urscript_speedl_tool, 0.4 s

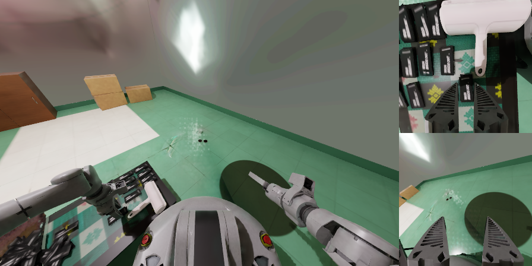R 307 510 302, 2 62 78, 86 39 -33, 119. L -438 705 239, -2 100 2, 62 3 -78, 46. Base. Camera 733, 0 59 81, 100 0 0

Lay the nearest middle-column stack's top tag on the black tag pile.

speedl(in_tool([0.000, 0.000, 0.000, 0.00, 0.00, 0.00]), a=5) # right
rq_move(3) # right
speedl(in_tool([0.010, -0.003, -0.021, 0.00, -0.01, -0.01]), a=5) # left
rq_move(154) # left
set_base([0.000, 0.000, 0.000])
